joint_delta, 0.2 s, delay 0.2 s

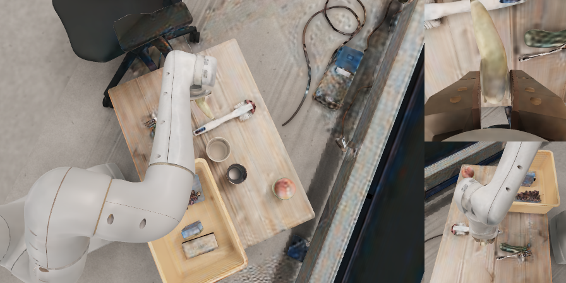R joints 29 40 26 77 -17 62 -24, 619 183 170, 4 7 -100, -99 13 -3, 33. Camera 543 -81 1085, 6 10 -99, 91 -42 1

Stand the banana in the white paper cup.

R220477619511699377317467
